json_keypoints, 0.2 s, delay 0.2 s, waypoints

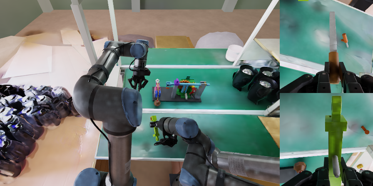R 310 -73 174, 48 33 -81, -23 94 25, 19. L 512 42 223, -50 11 -86, -24 94 25, 18. Camera -85 -1 914, 65 2 -76, 3 -100 -1
{"right": {"points": [252.5, -113.0, 271.4, 314.6, -91.2, 169.2, 305.8, -54.7, 179.0]}, "left": {"points": [571.0, 29.1, 326.7, 507.1, 60.0, 228.1, 516.1, 24.2, 218.4]}}

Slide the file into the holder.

{"right": {"points": [251.9, -32.4, 271.4, 311.8, -1.4, 171.6, 307.2, 17.4, 176.7]}, "left": {"points": [571.9, 29.3, 326.9, 510.1, 52.0, 226.1, 514.7, 33.2, 221.0]}}
